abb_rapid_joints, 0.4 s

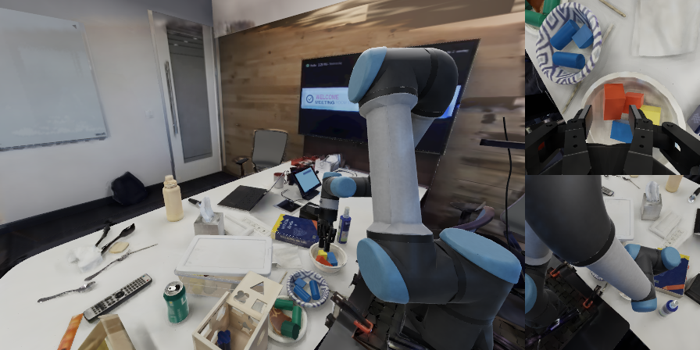R joints -229 -60 125 -132 -83 -98, 369 -178 107, -16 36 -92, 70 -61 -36, 42. Camera 100 526 684, 61 -71 -36, -75 -66 1
MoveAbsJ [-229.2,-60.3,125.1,-132.4,-83.2,-97.8], vmax, fine, tool0;
g_MoveTo 42.3;

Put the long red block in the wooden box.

MoveAbsJ [-228.7,-56.4,126.4,-137.8,-83.0,-97.4], vmax, fine, tool0;
g_MoveTo 43.1;
